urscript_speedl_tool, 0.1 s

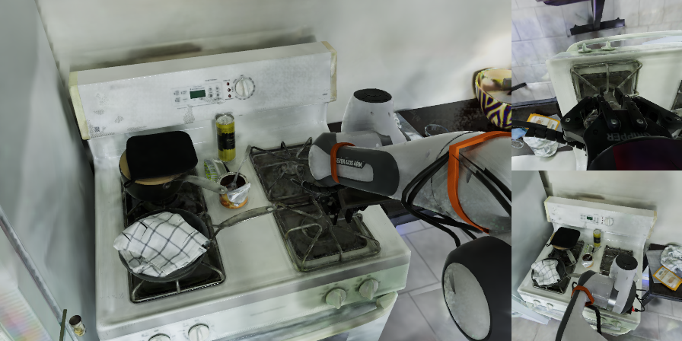R 212 765 670, -2 100 1, -98 -2 -18, 32. Camera 1039, 1 68 74, 100 -1 0

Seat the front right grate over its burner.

speedl(in_tool([-0.003, -0.005, -0.003, 0.00, 0.00, 0.00]), a=5)
rq_move(162)
